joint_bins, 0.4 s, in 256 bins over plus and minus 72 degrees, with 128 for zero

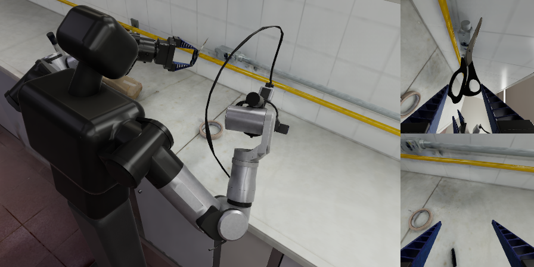R joints -17 -46 -29 -131 -60 91 -83, 437 -322 177, 78 22 -59, 26 -96 -1, 103. L joints -44 56 -21 -118 50 43 -30, 532 63 240, 77 -57 -28, 31 -6 95, 66. Camera -342 -653 907, 57 44 -69, 61 -79 0

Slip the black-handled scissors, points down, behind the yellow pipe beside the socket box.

128 128 128 128 128 128 128 255 120 102 142 135 99 159 80 63
